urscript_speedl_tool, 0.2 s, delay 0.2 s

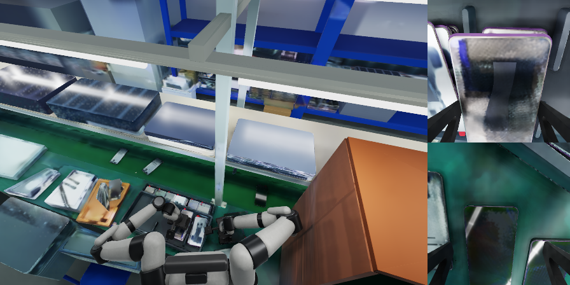R 53 1184 351, -8 100 2, -19 -4 98, 88. L -188 1154 384, 10 99 -5, -94 11 31, 75. Camera 1264, 0 74 67, 100 0 0

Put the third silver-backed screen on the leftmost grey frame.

speedl(in_tool([0.082, 0.055, -0.044, -0.08, 0.44, -0.28]), a=5) # right
rq_move(0) # right
speedl(in_tool([-0.013, -0.004, -0.035, 0.65, 0.10, -0.35]), a=5) # left
rq_move(77) # left
